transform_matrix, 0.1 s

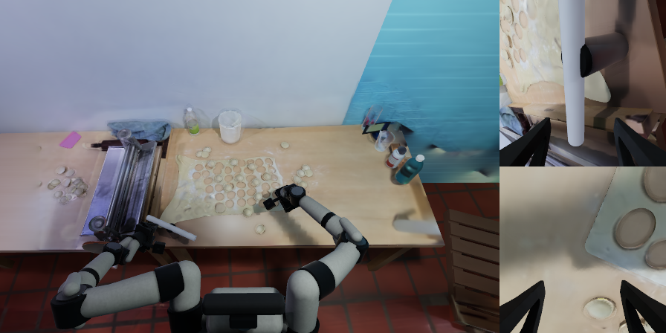R 494 -183 64, 3 -6 -100, 91 42 0, 65. L 338 393 133, 61 -27 -74, -68 31 -67, 54. Camera -83 -17 1270, 55 0 -84, 0 -100 0
right matrix: -0.415 0.910 0.027 0.494 0.908 0.416 -0.055 -0.183 -0.062 0.002 -0.998 0.064; gripper: 0.065
left matrix: -0.411 -0.676 0.612 0.338 -0.912 0.310 -0.270 0.393 -0.007 -0.669 -0.744 0.133; gripper: 0.054

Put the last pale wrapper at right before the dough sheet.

right matrix: -0.393 0.919 0.017 0.515 0.917 0.393 -0.065 -0.207 -0.067 -0.010 -0.998 0.066; gripper: 0.066
left gripper: 0.055
